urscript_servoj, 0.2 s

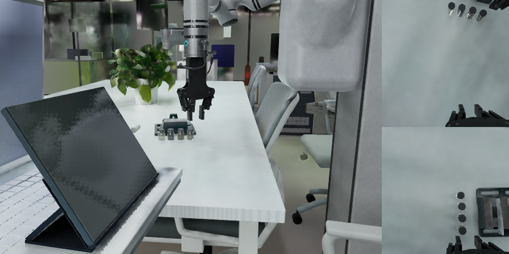R joints 66 98 -124 -85 -117 -95 237, 328 -76 105, 8 2 -100, 20 -98 -1, 31. L joints -63 -78 133 98 100 88 -187, 292 153 125, 0 0 -100, -90 -43 0, 25. Camera 207 1005 283, 11 -97 -22, -99 -11 0
servoj([1.1577, 1.7097, -2.1708, -1.4819, -2.0368, -1.6535, 4.1296]) # right
rq_move(132) # right
servoj([-1.0973, -1.3578, 2.3145, 1.7106, 1.7419, 1.5443, -3.2572]) # left
rq_move(156) # left

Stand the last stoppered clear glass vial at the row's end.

servoj([1.1457, 1.7005, -2.1710, -1.5246, -2.0317, -1.6740, 4.1567]) # right
rq_move(131) # right
rq_move(154) # left
